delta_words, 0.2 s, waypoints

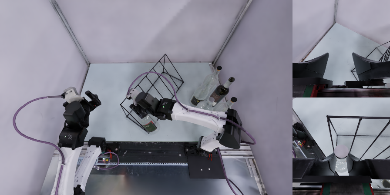R -62 673 311, -61 68 42, 56 -1 83, 32. L -329 592 342, -29 25 92, 90 -25 35, 86. Camera 856, -2 86 51, 100 2 0

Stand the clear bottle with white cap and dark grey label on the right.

R right 18 up 61 near 15 tipaway 8 tipleft 13 close 32 L right 0 tipaway 0
